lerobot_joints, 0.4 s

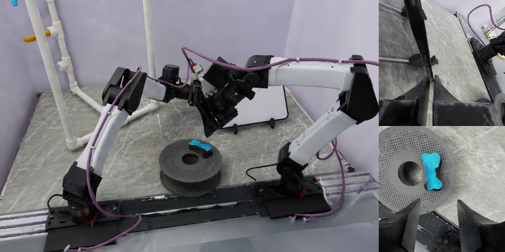R joints 63 63 57 -51 14 21, 140 -90 171, 46 36 -81, 61 -79 -1, 52. L joints -33 148 108 22 74 -20, 381 -143 88, -31 -95 -8, -77 21 60, 7. Camera -601 100 752, 79 -13 -60, -16 -99 0
{"right_j1.pos": 63.1, "right_j2.pos": 63.2, "right_j3.pos": 56.8, "right_j4.pos": -51.0, "right_j5.pos": 14.2, "right_j6.pos": 21.4, "right_grip.pos": 54, "left_j1.pos": -33.2, "left_j2.pos": 148.0, "left_j3.pos": 108.2, "left_j4.pos": 22.1, "left_j5.pos": 74.1, "left_j6.pos": -20.2, "left_grip.pos": 7}

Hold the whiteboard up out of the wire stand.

{"right_j1.pos": 62.5, "right_j2.pos": 61.9, "right_j3.pos": 58.7, "right_j4.pos": -52.1, "right_j5.pos": 13.7, "right_j6.pos": 20.5, "right_grip.pos": 53, "left_j1.pos": -33.4, "left_j2.pos": 146.9, "left_j3.pos": 106.9, "left_j4.pos": 19.9, "left_j5.pos": 73.4, "left_j6.pos": -19.0, "left_grip.pos": 0}
